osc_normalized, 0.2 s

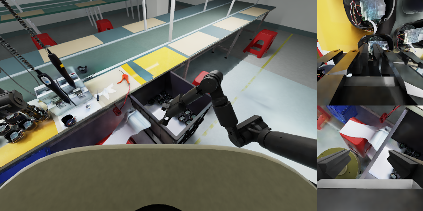R 448 -14 123, 12 49 -86, 97 -23 1, 78. L 491 810 63, 2 1 -100, 68 74 2, 9. Base. Camera 117 0 686, 59 0 -81, 0 -100 0

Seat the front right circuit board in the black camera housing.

[0.000, 0.000, 0.000, 0.000, 0.000, 0.000, -1.00, -0.008, -0.011, 0.218, 0.016, -0.025, -0.003, 0.91, 0.000, 0.000, 0.000]
